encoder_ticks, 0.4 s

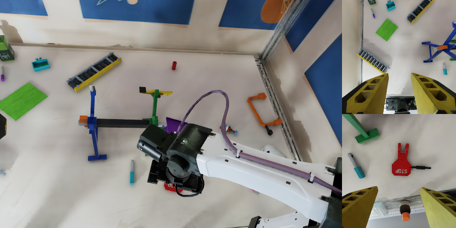R joints 54 89 64 -65 3 69, 166 -99 82, 3 -3 -100, -25 -97 3, 83. L joints 4 64 75 -72 2 4, 253 316 241, 47 0 -88, 0 -100 0, 42. Camera -1 -2 699, 53 -14 -84, -8 -99 12
2659,3063,2778,1309,2081,2830,83,2089,2780,2899,1228,2068,2090,42

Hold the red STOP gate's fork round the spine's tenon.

2651,3054,2727,1374,2103,2841,84,2089,2780,2899,1228,2068,2090,42
